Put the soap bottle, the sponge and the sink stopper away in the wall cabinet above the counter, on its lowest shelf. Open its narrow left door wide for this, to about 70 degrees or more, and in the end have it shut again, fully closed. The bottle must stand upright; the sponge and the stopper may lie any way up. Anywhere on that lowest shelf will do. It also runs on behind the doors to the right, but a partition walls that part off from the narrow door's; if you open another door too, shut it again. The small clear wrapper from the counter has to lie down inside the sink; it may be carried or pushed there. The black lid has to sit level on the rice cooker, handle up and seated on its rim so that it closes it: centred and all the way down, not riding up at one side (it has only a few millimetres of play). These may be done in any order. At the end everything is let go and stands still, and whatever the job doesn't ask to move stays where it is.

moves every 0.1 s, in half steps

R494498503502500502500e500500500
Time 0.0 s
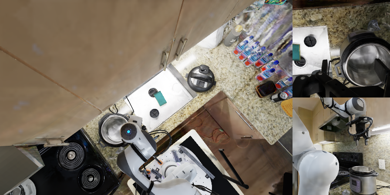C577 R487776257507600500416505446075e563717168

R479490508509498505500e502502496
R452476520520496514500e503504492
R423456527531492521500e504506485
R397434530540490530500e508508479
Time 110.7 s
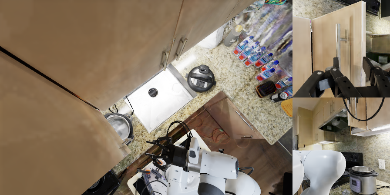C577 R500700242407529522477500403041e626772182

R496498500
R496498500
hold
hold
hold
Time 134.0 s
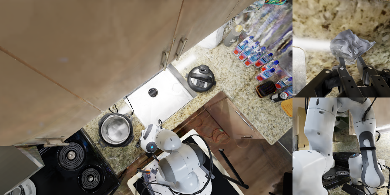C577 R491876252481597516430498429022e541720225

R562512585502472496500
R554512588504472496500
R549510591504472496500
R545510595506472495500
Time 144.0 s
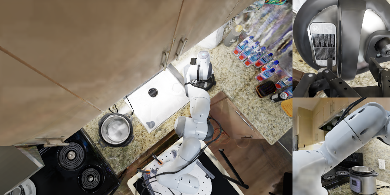C577 R615856373526596490529502596060e569766265

R506520499
R508522497
R508524497
R508522497
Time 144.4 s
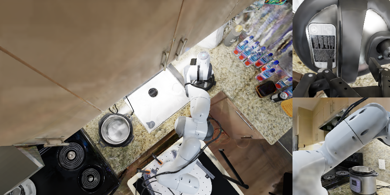C577 R616858373526596490529502596060e569767265

R506516497
R504510498
R502506500
R502504500
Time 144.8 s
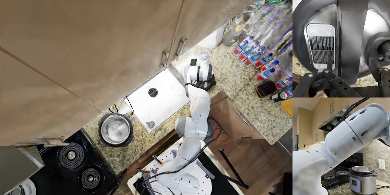C577 R617860374526596491529501596060e569768265

R502504496
R501502494
R499498494
R497492494
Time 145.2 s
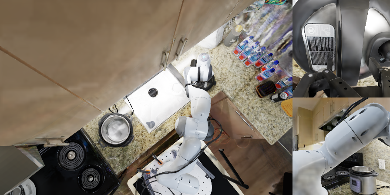C577 R617862373526596492529500596060e570767265

R496490496
R496490498
R498496498
hold
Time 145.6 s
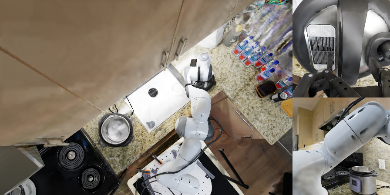C577 R616860373526596492529500596060e569766265

R504504498
R504504498
R504502500
hold
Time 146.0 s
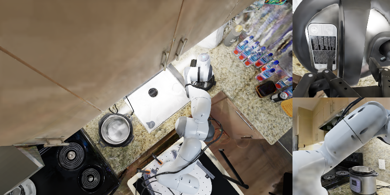C577 R617861373526596492529500596060e570766265

hold
hold
hold
R500500502500500500460
R500500502500500500460
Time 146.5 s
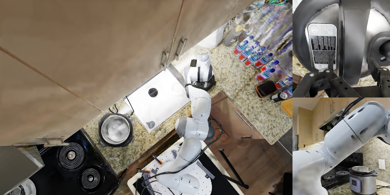C577 R617861373526596492529500596053e570766265

R500500502500500500460
R500500502500500500460
R500500502500500500460
R500500502500500500467
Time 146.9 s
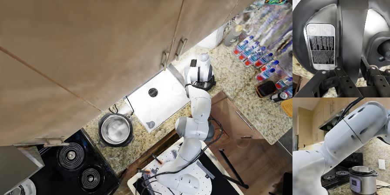C577 R617860373526596492529500596030e570765265

R500500502500500500470
R500500502500500500470
R500500502500500500470
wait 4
R498458498
R498414496500498500490
R483380476500494500490
R471348457500490500490
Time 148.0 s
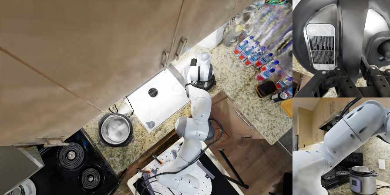C577 R616857373526596492529500596030e569764264

R473368455500490500490
R459378424498484500490
R450392399496480498490
R440396380496476498490
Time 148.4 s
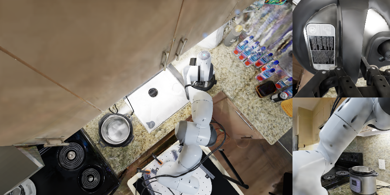C577 R611842369526596493524500597030e567751258

R435392371500474498490
R452412395502480498490
R453410391502480498490
R453408389504478498490
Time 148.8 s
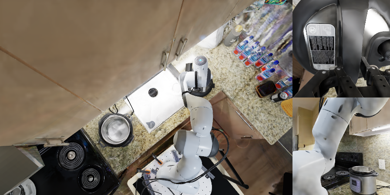C577 R601830355526596494515502599030e562733244

R446402383504474498490
R441394376504474500490
R437388372506474499490
R454412401506480499490
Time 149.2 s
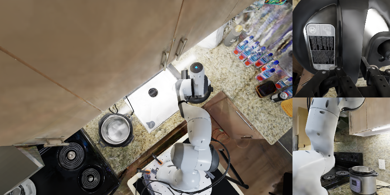C577 R593818341528596496504503600030e556722229

R452414401506480501490
R450416399506480503490
R441408392506478503490
R434400385506476503490
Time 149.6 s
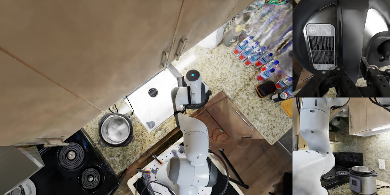C577 R587810331529596498496503600030e551716216

R432392379506476503490
R449416403504482504490
R468442431504488504490
R485468459504494504490
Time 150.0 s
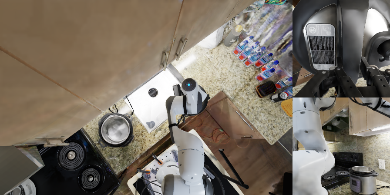C577 R578798317529596502487502599030e545713198

R496484480505496506490
R497488490503498506490
R498486496505496506490
R500482498504498504490
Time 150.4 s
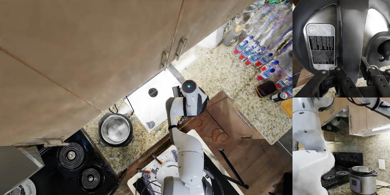C577 R578799316528596501486503599030e544713196

R502482498504498504490
R502486500
R500494500
hold
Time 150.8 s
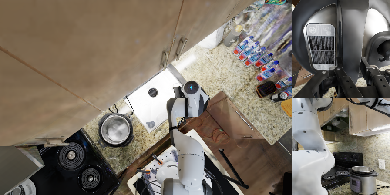C577 R578796315527596503486500599030e544712194

R496506502
R496506502
R498504504
R498502504
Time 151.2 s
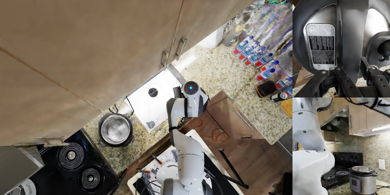C577 R578796315527596503485501599030e544712194

R498500504
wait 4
R491502505500496500490e500500502
R461502511500484500490e500500498
R413504518498464502490e497500492
R359506520496442502490e496500486
R310508514496422504490e495500478
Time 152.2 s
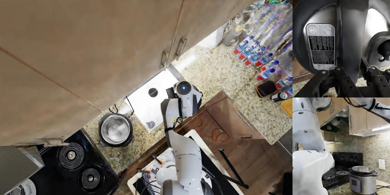C577 R564797319525597508467501594030e544712194

R269510501496404504490e497500470
R240508480496390504490e498500462
R225506451498380502490e503500453
R217504422498372500490e508500449
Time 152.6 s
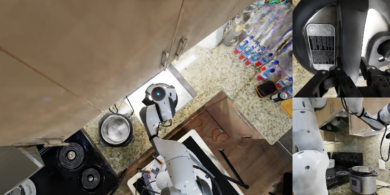C577 R522799318514597517421501562030e543712191

R311500431500408500490e509500457
R315500413502406500490e515502458
R315500397504398500490e519502459
R289502367506384499490e526502461
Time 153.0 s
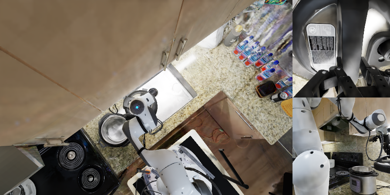C577 R488799305503597522401500514030e545712187

R282502342506382501490e532502462
R303500331506386501490e534502464
R340498337508398501490e537504470
R381496359508414501490e533504474
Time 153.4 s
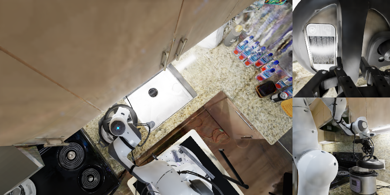C577 R456800279489597522409499458030e548713184

R419496391508432501490e530504478
R456498429506454501490e524502483
R484498466504474502490e517502486
R501498488504486502490
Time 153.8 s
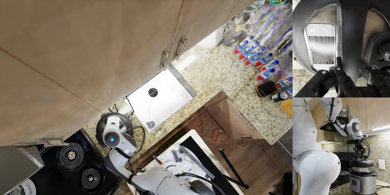C577 R446800267484597520422500438030e550713182

R506496499502494502490
R508496501
R506496501
R506496499
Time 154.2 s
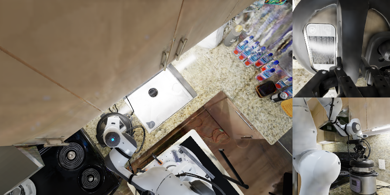C577 R447800268483596520423500437030e551713182

R506496499
R506496499
R504498502
hold
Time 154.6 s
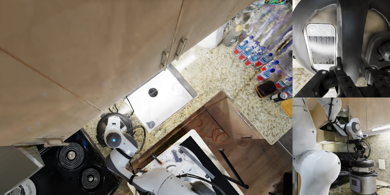C577 R447799267483596521423500436030e552713181

hold
hold
hold
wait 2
R498522498
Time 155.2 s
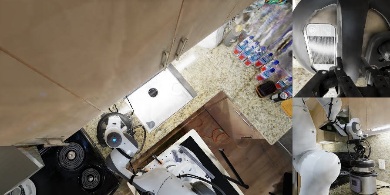C577 R448800268482596521423500436030e552713181

R500540496
R502552496
R502554496
R500544496
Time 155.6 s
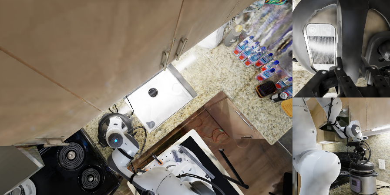C577 R448806267482596521423500436030e551713182

R498536498
R496528498
R494522501
R494520501
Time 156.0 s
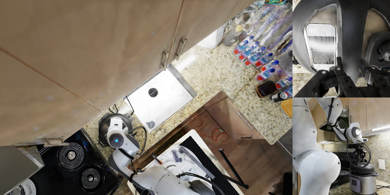C577 R449810267482596521423500436030e550713183

R494522501
R494520501
R496520498
R496518498
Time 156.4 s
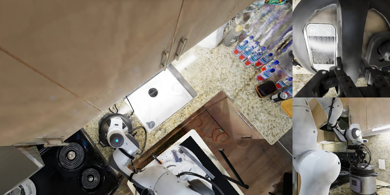C577 R449812267482596521423500436031e550713183

R496514500
R496508500
R496506500
R496506500
R496506500
R496506500
R496506500
R496506498
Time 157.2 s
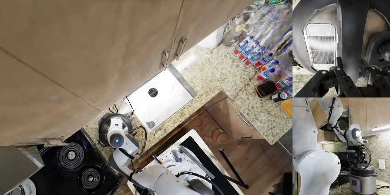C577 R448813267482596521423500436031e549713184

R496506498
R498504498
R498504498
R500504498
R500504498
R500504500
R500504500
R500504500
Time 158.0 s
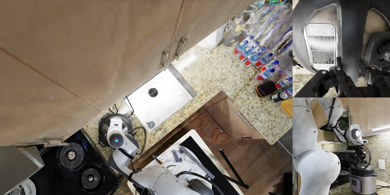C577 R448813267482596521423500436031e549713184

R502504500
R502504500
R504504498
R504504498
R504504498500498498526
R504504498500498498526
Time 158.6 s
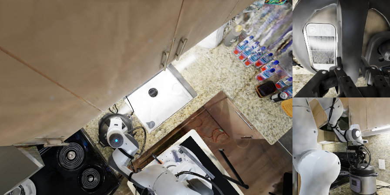C577 R448813267482596521423500436034e549713184

R504504498500498498526
R504502500500498498519
R504500500500498500512
R504498500
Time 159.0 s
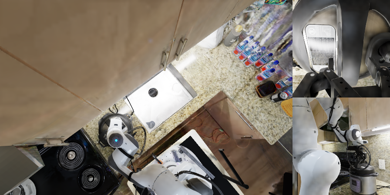C577 R448813267482596521423500436056e548713184

R504498500
R504498500
R504498500
R504498500
R504498500
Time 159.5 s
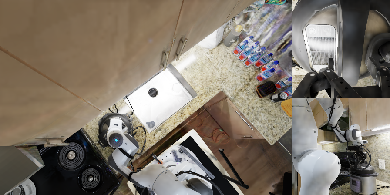C577 R448813267482596521423500436056e548713184

hold
hold
R511458487
R519418476
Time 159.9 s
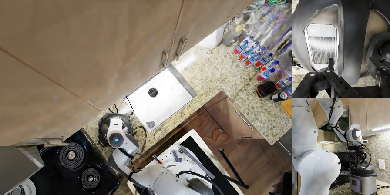C577 R448812267482596521424500435056e550713183

R532386460
R542370447
R551372434
R558382427
